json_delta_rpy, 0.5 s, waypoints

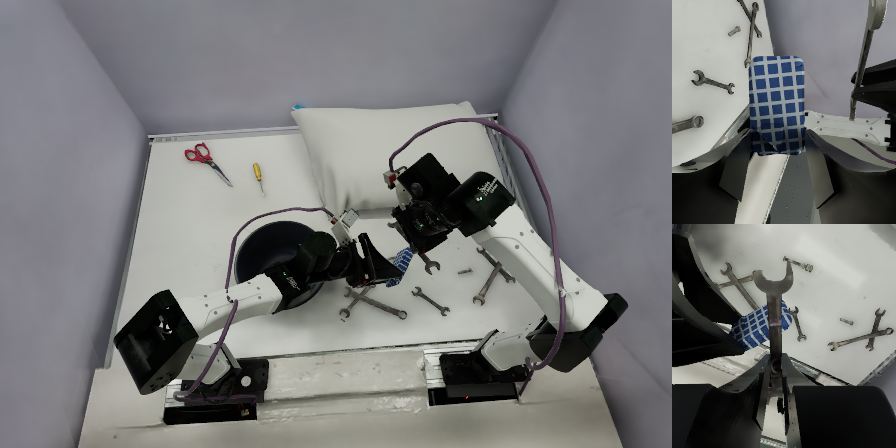R 214 -128 261, 31 20 -93, 53 -85 -1, 12. L 181 -79 187, 26 -92 -29, -13 -33 93, 53. Camera -111 41 969, 47 -1 -88, -3 -100 -1

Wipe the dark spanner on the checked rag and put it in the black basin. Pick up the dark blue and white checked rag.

{"right": {"position": {"x": 0.3, "y": 0.3, "z": 0.1}, "rotation": {"roll": 0.1, "pitch": -0.1, "yaw": 0.0}, "grip": 0.00}, "left": {"position": {"x": 1.1, "y": -14.0, "z": 21.9}, "rotation": {"roll": -3.4, "pitch": -0.9, "yaw": -0.1}, "grip": 0.14}}
